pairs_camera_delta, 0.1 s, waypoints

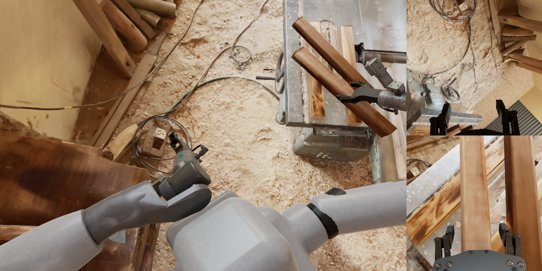R 538 -167 1021, -41 -29 87, 76 -64 15, 71. L -49 31 741, -7 -21 97, -68 -71 -21, 71. Camera 1003, 0 -32 -95

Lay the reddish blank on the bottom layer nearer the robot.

R: position x=+0 y=-10 z=-35 rotation rx=-0.7 ry=+0.0 rz=-0.1 grip=+2 | L: position x=+0 y=+0 z=+0 rotation rx=+0.2 ry=-0.1 rz=+0.1 grip=+1
